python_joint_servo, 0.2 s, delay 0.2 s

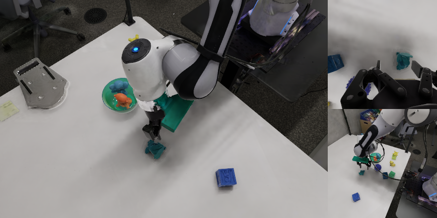R joints -7 42 7 -106 15 145 62, 625 39 133, -2 24 -97, 97 24 4, 75. Camera 805 234 826, -30 -33 -90, -73 69 -1
arm.servo_j([-0.115, 0.730, 0.125, -1.857, 0.268, 2.534, 1.088])
arm.gripper.move(0.075)

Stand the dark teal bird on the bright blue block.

arm.servo_j([-0.384, 0.963, 0.293, -1.618, 0.466, 2.380, 0.858])
arm.gripper.move(0.080)
